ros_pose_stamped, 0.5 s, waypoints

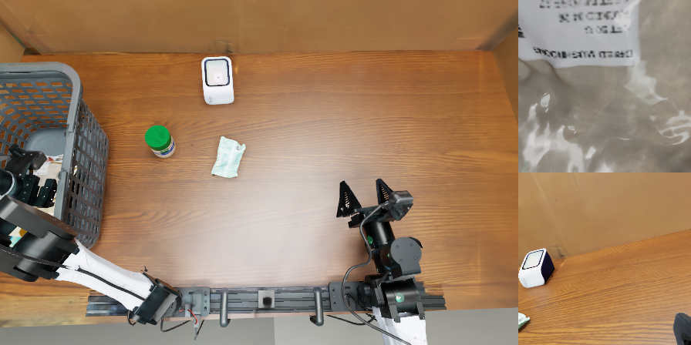R 245 -217 180, 99 16 -6, 13 -93 -34, 99. L 251 553 120, -2 -12 -99, -8 -99 12, 96. Camera 37 40 896, 32 -3 -95, -3 -100 2
right_pose: {position: {x: 0.2447, y: -0.2172, z: 0.1803}, orientation: {x: -0.724, y: 0.066, z: -0.665, w: 0.171}}
right_gripper: {position: 0.0992}
left_pose: {position: {x: 0.2512, y: 0.5529, z: 0.1199}, orientation: {x: 0.997, y: -0.043, z: -0.007, w: 0.059}}
left_gripper: {position: 0.0962}

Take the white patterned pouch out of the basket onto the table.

right_pose: {position: {x: 0.2446, y: -0.2171, z: 0.1805}, orientation: {x: -0.723, y: 0.066, z: -0.666, w: 0.171}}
left_pose: {position: {x: 0.2539, y: 0.5540, z: 0.1334}, orientation: {x: 0.998, y: -0.042, z: 0.004, w: 0.046}}
left_gripper: {position: 0.0910}
